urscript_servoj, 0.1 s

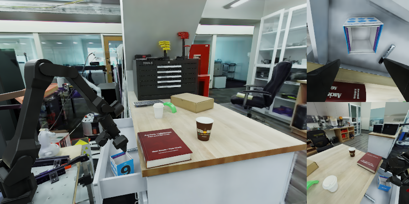R joints 36 113 56 -14 8 -157, 327 206 1, 35 7 -93, -21 98 0, 86. Camera 246 -472 414, 35 90 -27, 93 -37 -3
servoj([0.6292, 1.9651, 0.9770, -0.2463, 0.1478, -2.7461])
rq_move(0)

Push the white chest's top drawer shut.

rq_move(6)
